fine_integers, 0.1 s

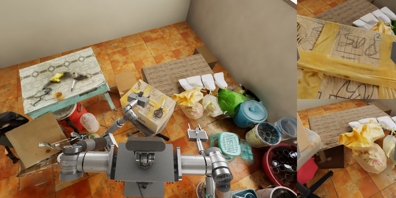R 361 -413 152, 92 0 -40, -1 -100 -4, 80. L 556 24 320, 73 -38 -57, -39 -91 11, 79. Camera -92 -6 1440, 48 0 -88, 3 -100 2
36141,-41349,15153,-26107,514,-17032,8000,55599,2401,32001,25263,-4385,12702,7943

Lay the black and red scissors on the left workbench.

36141,-41350,15154,-26126,524,-17011,8000,49076,-5150,25107,24752,-7847,11612,7998
